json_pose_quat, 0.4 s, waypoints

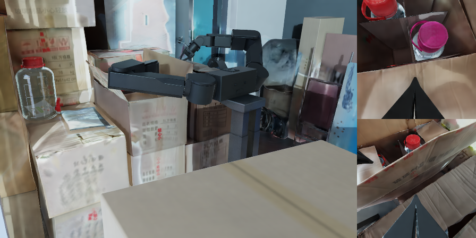R 506 -135 1014, 47 49 -73, 73 -69 0, 0. L 455 158 894, 48 -22 -85, -40 -92 1, 0. Camera -959 1178 1343, 70 -62 -34, -66 -75 0
{"right": {"position": [0.506, -0.135, 1.014], "rotation": [0.143, -0.854, -0.368, -0.339], "gripper": 0.000}, "left": {"position": [0.455, 0.158, 0.894], "rotation": [0.060, 0.941, -0.197, 0.270], "gripper": 0.000}}

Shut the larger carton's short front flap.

{"right": {"position": [0.505, -0.135, 1.014], "rotation": [0.140, -0.856, -0.364, -0.339]}, "left": {"position": [0.462, 0.158, 0.885], "rotation": [0.058, 0.942, -0.190, 0.270]}}
